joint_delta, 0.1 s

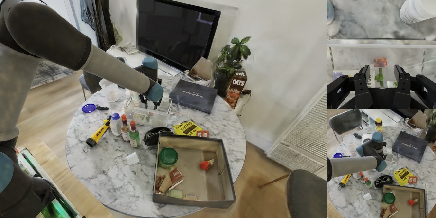R joints -192 -51 94 -133 -90 -35, 667 -4 78, 0 -1 -100, 40 -92 0, 46. Camera 122 -470 729, 60 41 -68, 60 -80 4

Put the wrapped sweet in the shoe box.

R500501501500500500501
